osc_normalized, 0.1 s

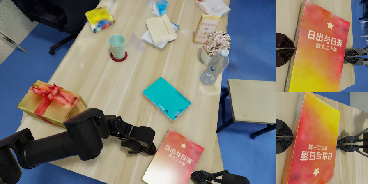R 252 -174 16, 6 80 -60, 100 -8 -1, 0. L 291 8 21, -3 -66 -75, -100 6 -1, 0. Camera 160 24 750, 44 14 -89, 31 -95 0

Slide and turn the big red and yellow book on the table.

[0.015, -0.017, 0.000, 0.003, 0.001, 0.018, 1.00, -0.016, -0.012, -0.001, -0.005, 0.000, 0.014, 1.00]
